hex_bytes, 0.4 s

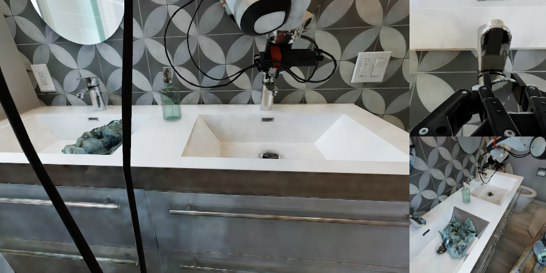R 232 122 732, 11 75 65, -99 1 15, 30. Camera 272, -2 44 90, 100 4 0

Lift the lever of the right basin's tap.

7107FB7907FCB777FCFFE
